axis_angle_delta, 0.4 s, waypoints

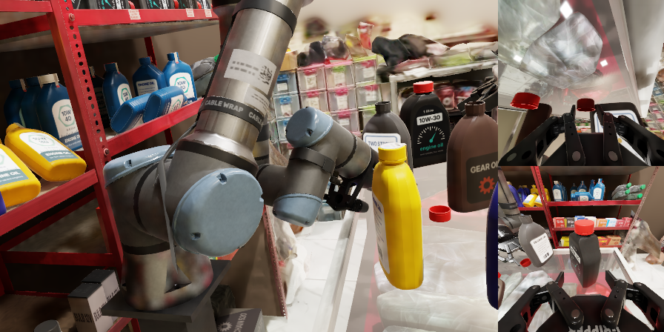R 612 -114 126, 0 87 -50, 100 0 0, 87. L 352 25 23, 62 -45 -64, 59 81 0, 47. Camera -555 -6 380, 89 35 -28, 32 -93 -16

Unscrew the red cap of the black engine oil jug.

right rotation: 0.00 -0.92 0.39 0.1; gripper: 8.6
left position: -0.5 0.4 1.0; gripper: 5.6
